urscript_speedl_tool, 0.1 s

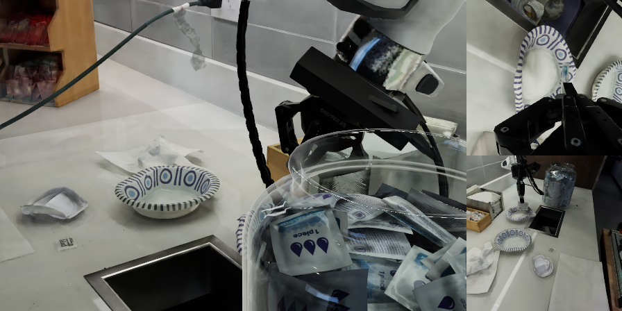R 72 302 700, -45 88 17, -82 -48 32, 0. Camera 406, 0 36 93, 100 0 0

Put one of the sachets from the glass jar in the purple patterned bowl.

speedl(in_tool([-0.003, -0.004, 0.016, -0.03, 0.00, 0.00]), a=5)
rq_move(255)
